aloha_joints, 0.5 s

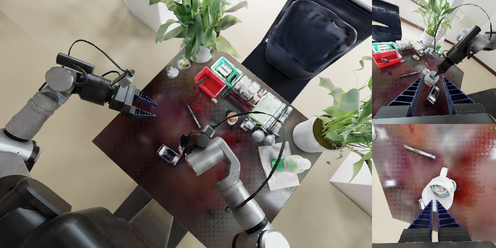R joints -71 -20 68 -79 -66 68 -18, 352 87 106, 9 29 -95, 1 -96 -29, 11. L joints 5 55 18 -104 117 69 133, 355 252 296, 44 -82 -38, -70 -57 42, 51. Camera 278 38 932, 17 14 -97, 65 -76 0
[0.089, 0.953, 0.315, -1.815, 2.045, 1.200, 2.326, 0.49, -1.240, -0.350, 1.193, -1.381, -1.144, 1.179, -0.312, 0.10]

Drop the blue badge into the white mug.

[0.089, 0.953, 0.315, -1.815, 2.045, 1.200, 2.326, 0.51, -1.273, -0.413, 1.153, -1.494, -1.181, 1.243, -0.265, 0.48]
